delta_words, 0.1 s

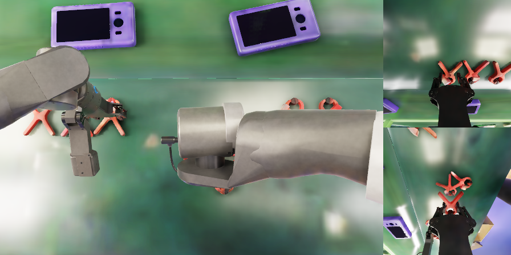R 16 605 52, 0 100 -2, 5 -2 -100, 31. L -195 675 141, 1 100 1, -100 1 1, 47. Camera 696, -1 99 16, 100 1 0

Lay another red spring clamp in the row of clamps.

R right 16 down 1 away 10 cw 10 close 13 L right 0 open 1
